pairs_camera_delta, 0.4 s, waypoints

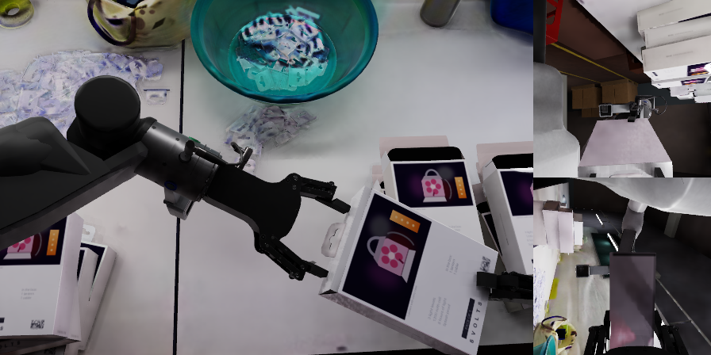R 230 117 526, -95 -21 -23, 28 -26 -92, 48. L 64 64 508, 89 45 13, 38 -86 35, 70. Camera 803, 1 -39 -92

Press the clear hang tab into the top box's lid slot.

R: position x=+0 y=+1 z=+0 rotation rx=+0.0 ry=+0.0 rz=-0.1 grip=-42 | L: position x=-12 y=+25 z=+18 rotation rx=-0.6 ry=-0.1 rz=+0.3 grip=+1
